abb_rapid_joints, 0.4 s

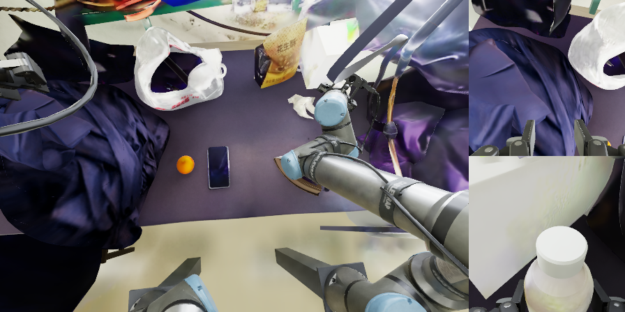R joints -68 -117 -117 -8 43 53, 675 -396 119, 57 -59 -58, -71 -70 1, 63. L joints -63 -77 -95 -75 86 11, 508 395 434, 41 11 -91, 26 -97 0, 43. Camera 255 68 745, 31 -7 -95, -10 -99 4
T_ROB_R: MoveAbsJ [-68.4,-116.7,-117.2,-7.6,42.8,53.1], vmax, fine, tool0;
T_ROB_R: g_MoveTo 63.0;
T_ROB_L: MoveAbsJ [-62.7,-77.3,-94.7,-74.7,85.9,11.3], vmax, fine, tool0;
T_ROB_L: g_MoveTo 42.7;

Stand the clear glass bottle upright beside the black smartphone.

T_ROB_R: MoveAbsJ [-68.2,-113.6,-116.9,-10.7,42.5,53.3], vmax, fine, tool0;
T_ROB_R: g_MoveTo 22.1;
T_ROB_L: g_MoveTo 41.8;
